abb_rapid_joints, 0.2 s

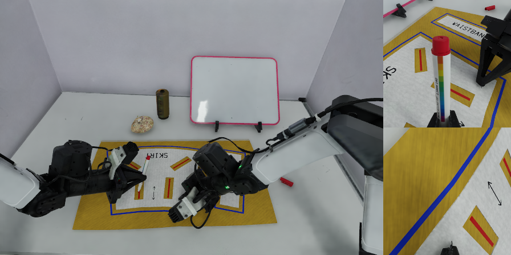R joints 58 112 54 8 -6 -79, 221 -4 16, 24 60 -76, 56 55 62, 0. L joints -41 90 20 45 20 9, 240 114 89, 41 -82 -40, -89 -45 0, 9. Camera -178 16 620, 76 -6 -65, -5 -100 4
T_ROB_R: MoveAbsJ [58.5,111.6,53.5,8.4,-6.4,-79.0], vmax, fine, tool0;
T_ROB_R: g_MoveTo 0.0;
T_ROB_L: MoveAbsJ [-41.5,89.9,19.8,45.3,19.6,8.6], vmax, fine, tool0;
T_ROB_L: g_MoveTo 8.8;

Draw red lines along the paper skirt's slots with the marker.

T_ROB_R: MoveAbsJ [58.9,109.9,53.9,5.6,-9.7,-78.5], vmax, fine, tool0;
T_ROB_L: MoveAbsJ [-41.3,84.6,20.3,41.1,20.2,8.1], vmax, fine, tool0;
T_ROB_L: g_MoveTo 0.0;
